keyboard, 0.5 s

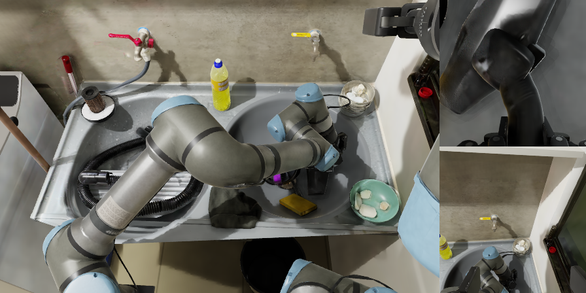R 237 267 356, 23 57 79, 97 -11 -20, 87. L 356 1035 620, 42 88 -24, 84 -27 47, 34. Camera 996, -4 83 56, 100 5 0

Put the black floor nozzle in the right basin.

L> d1 f29 s1 i5 q2 j4 x34
